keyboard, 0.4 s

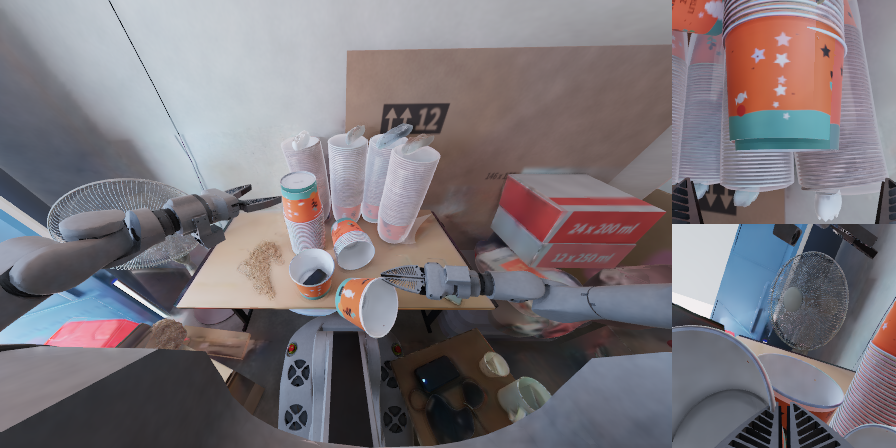R 144 507 321, -96 17 21, 14 -35 93, 4. L -230 316 497, 49 26 83, -86 -1 51, 119. Base. Camera 708, -1 67 74, 100 1 0

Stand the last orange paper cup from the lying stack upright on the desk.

R> d2 w15 k10 q1 l2 x4
